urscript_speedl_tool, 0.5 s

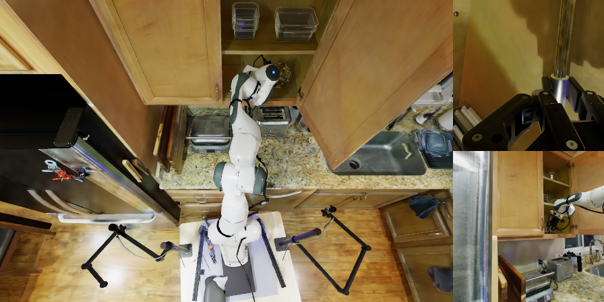R 114 896 895, -24 79 57, 31 62 -73, 18. Camera 1436, 0 89 47, 100 0 0

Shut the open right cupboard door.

speedl(in_tool([0.000, -0.001, 0.000, 0.01, -0.01, 0.00]), a=5)
rq_move(140)
